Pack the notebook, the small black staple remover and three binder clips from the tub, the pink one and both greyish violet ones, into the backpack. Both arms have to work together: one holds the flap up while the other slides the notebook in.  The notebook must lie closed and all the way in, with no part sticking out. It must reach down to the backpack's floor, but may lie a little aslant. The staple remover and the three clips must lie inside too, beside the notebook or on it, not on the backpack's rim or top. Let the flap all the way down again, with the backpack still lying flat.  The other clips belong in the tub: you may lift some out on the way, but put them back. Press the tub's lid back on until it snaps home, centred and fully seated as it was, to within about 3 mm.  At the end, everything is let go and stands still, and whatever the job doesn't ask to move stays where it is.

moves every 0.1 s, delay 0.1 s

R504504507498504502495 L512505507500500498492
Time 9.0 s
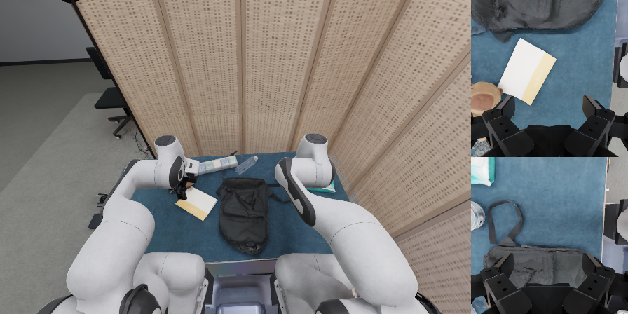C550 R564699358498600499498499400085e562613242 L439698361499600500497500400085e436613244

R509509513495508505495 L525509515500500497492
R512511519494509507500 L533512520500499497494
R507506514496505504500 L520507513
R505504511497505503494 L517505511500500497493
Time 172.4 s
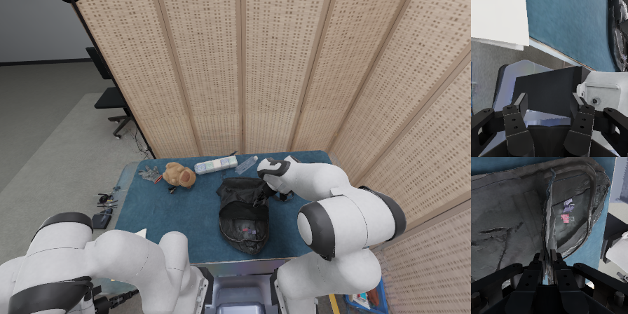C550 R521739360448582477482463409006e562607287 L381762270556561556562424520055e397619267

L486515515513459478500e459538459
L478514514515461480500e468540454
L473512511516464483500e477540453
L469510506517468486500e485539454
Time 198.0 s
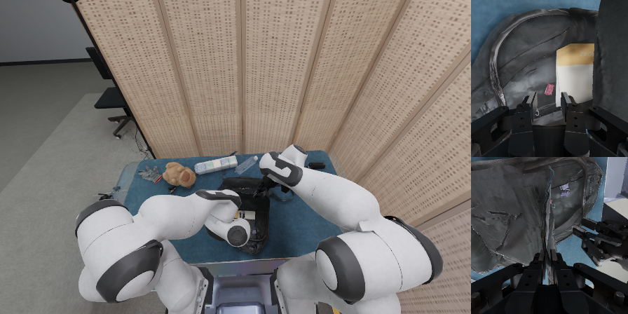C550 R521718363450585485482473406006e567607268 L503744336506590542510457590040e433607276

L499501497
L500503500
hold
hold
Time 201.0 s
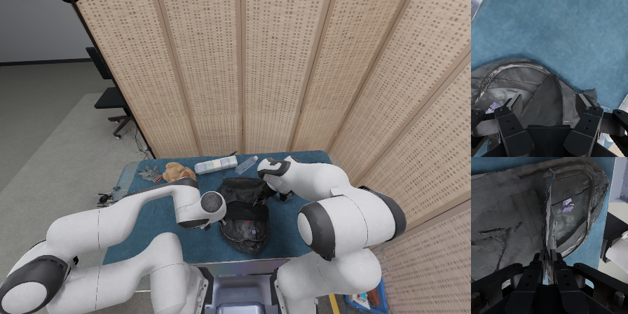C550 R521739360448582477482462409006e562607287 L474725342496596528442475577068e373638270

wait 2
L499500500500499500500e501499500
L496498503499495500500e504496496
L491497508498491500500e509490489
L486495513498486499500e516484481
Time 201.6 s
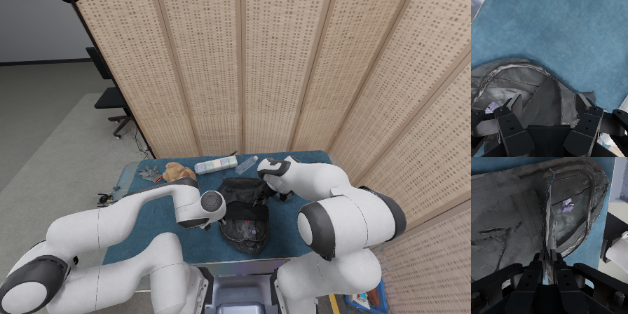C550 R521739360448582477482462409006e562607287 L472725343494596526436477573068e375636268

L483494515498481499500e522480475
L480493516498478498500e527478473
L478491519497475498500e533475473
L477491521497472497500e539473474
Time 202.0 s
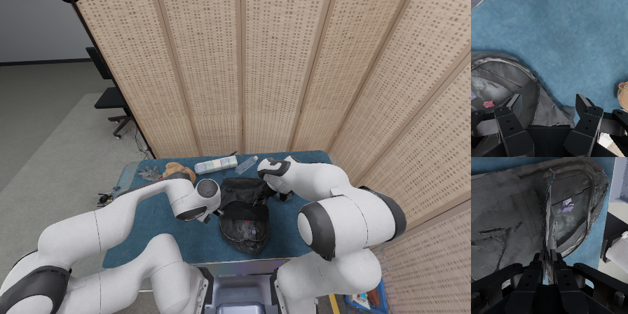C550 R521739360448582477482463409006e562607287 L463722350490598519415481549068e385628260

L476491522498469496500e545472478
L475492523498467496500e549473482
L473493524498465495500e552474489
L474495527498463495500e555474499
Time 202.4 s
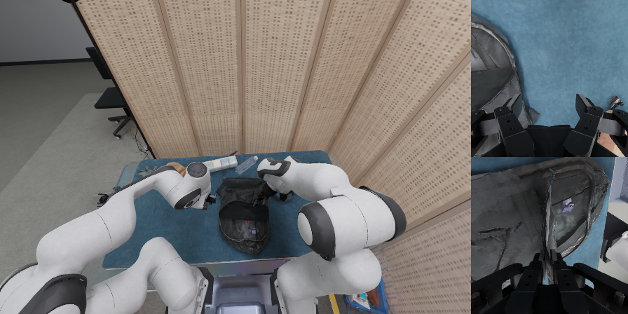C550 R521739360448582477482463409006e562607287 L451718359489599510401489500068e403618254

L474498528498462494500e556477507
L473501530498462494500e554479516
L470504532499461493500e549483524
L469507532499461492500e542487531
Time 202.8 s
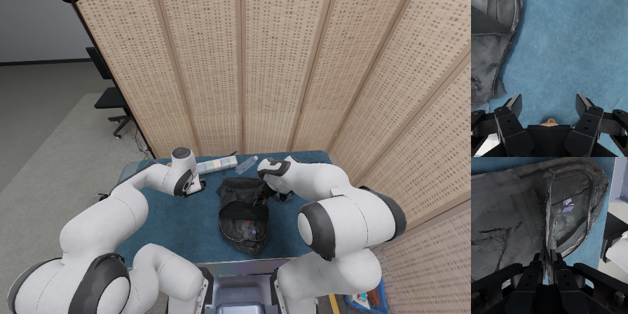C550 R521739360448582477482463409006e562607287 L438718371495600503417497444068e423610260

L467511532500461491500e535490537
L465514533500461491500e527493543
L463518532499462491500e518497547
L462521531499463490500e508500548
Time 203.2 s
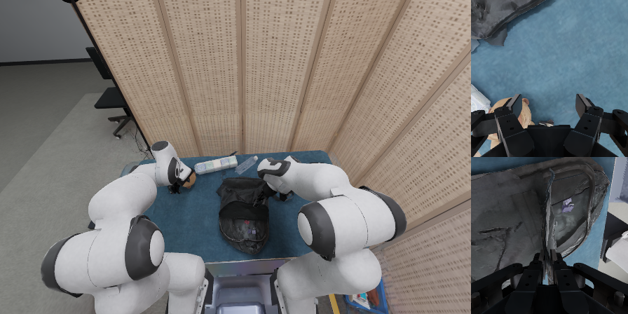C550 R521739360448582477482463409006e562607287 L422724383507600503465506407068e433607276

L460522529500463490500e499503546
L459522525501464490500e492505541
L459523521501466489500e487507537
L460523519501468489500e482509534
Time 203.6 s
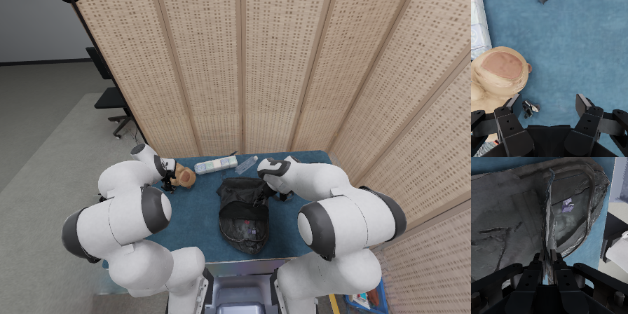C550 R521739360448582477482463409006e562607287 L403733392519598511520508402068e431608293

L460522516501471490500e479510530
L463520513501474491500e477510523
L467517510501477491500e476509517
L473515508501480493500e479509513
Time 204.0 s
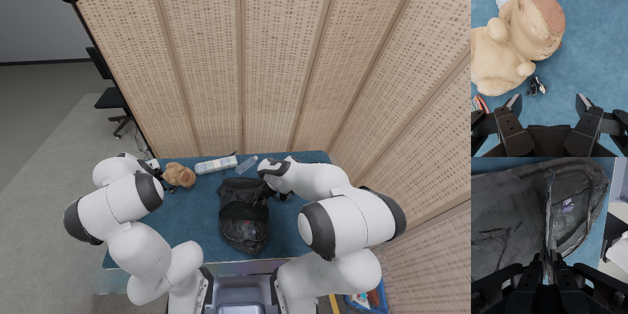C550 R521739360448582477482463409006e562607287 L385741396526594523561502421068e422612303

L480512507501484494500e483507510
L486509504501488496500e488505506
L491506503501493497500e492504504
L497503502e497502502
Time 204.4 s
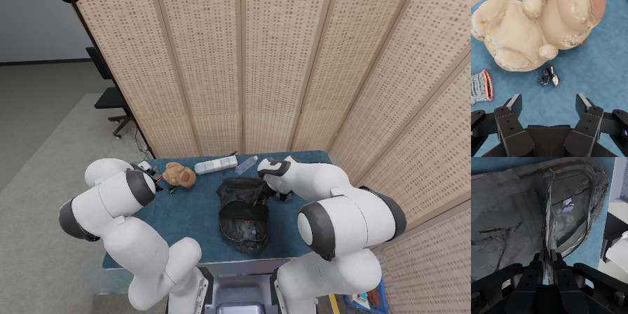C550 R521739360448582477482463409006e562607287 L379744397527592528572500431068e417614305

L501502502
hold
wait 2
L504515504
L508529508
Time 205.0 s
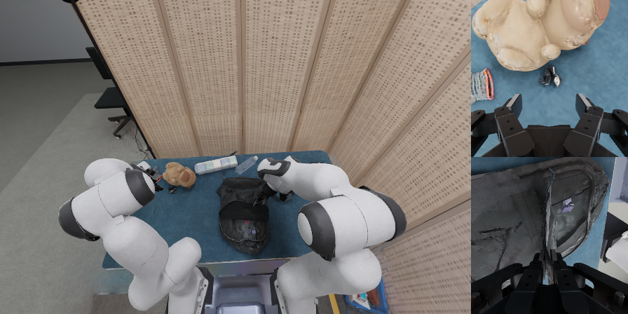C550 R521739360448582477482463409006e562607287 L380746398527592528572499431068e415616307

L511537511
L510533511
L509530510
L509531510
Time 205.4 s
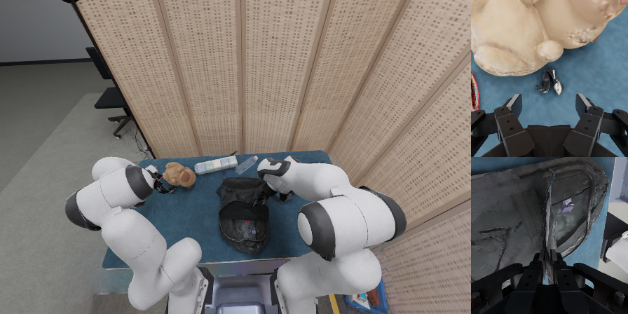C550 R521739360448582477482463409006e562607287 L385762402527592528572499431068e410622316

L508528509
L506522508
L504515506
L504514506
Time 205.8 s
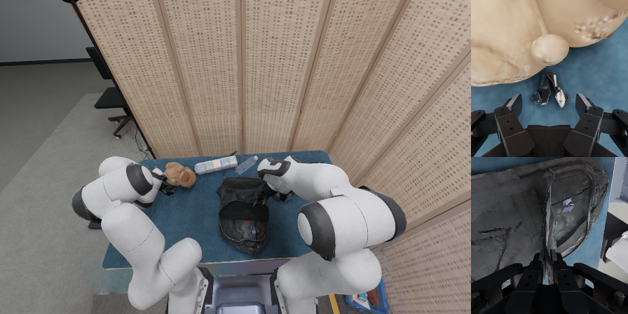C550 R521739360448582477482463409006e562607287 L387771405527592528572499431068e406627321

L503508504501499500460
L501503502501499500460
L500499500501500500460
L500499499500500500460
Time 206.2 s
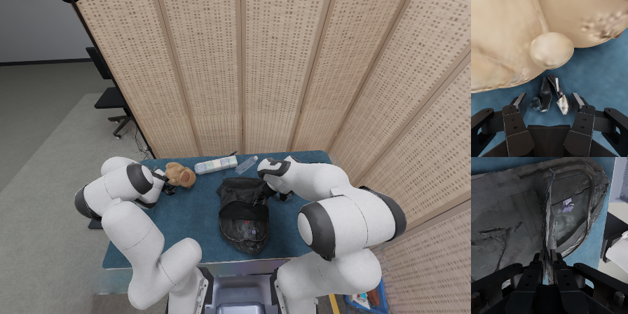C550 R521739360448582477482463409006e562607287 L388773406527592529573500431046e405629323

L501499500500500500460
L501500500500500500460
L500500500500500500460
L500500500500500500460
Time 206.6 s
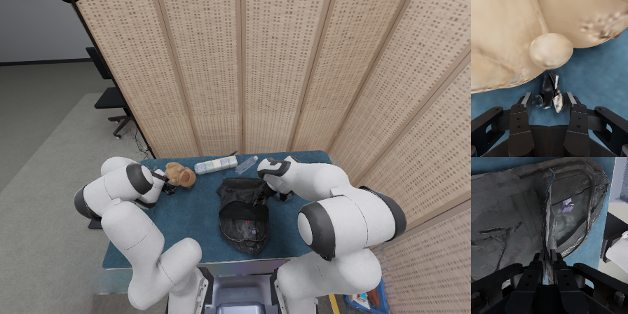C550 R521739360448582477482463409006e562607287 L388773406527592529573500431041e406627322

L500500500
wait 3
L494481494
L489463489
L486451484
L487455484
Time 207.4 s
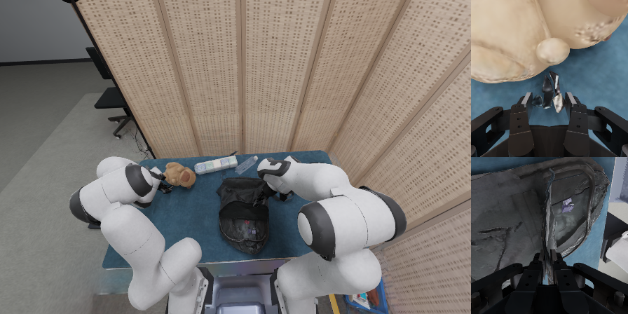C550 R521739360448582477482463409006e562607287 L384759402527592529573501431041e410622315

L488460486
L488458487
L494474491
L500494496
